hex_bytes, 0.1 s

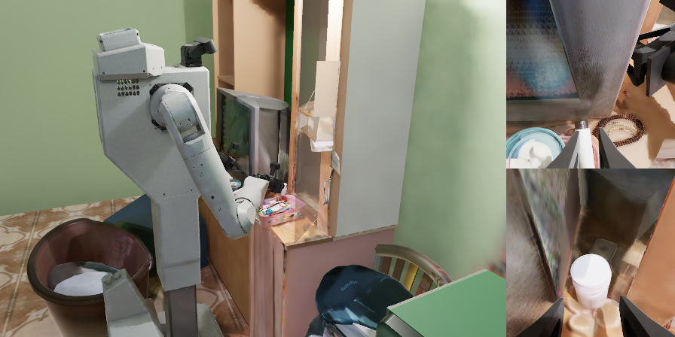R 125 821 2005, 48 40 78, 85 3 -53, 45. L -68 737 2003, 75 58 31, 38 1 -93, 15. Camera 888, 0 34 94, 100 0 0

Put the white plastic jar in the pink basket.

7F380580880080080080C800800800800800800D16
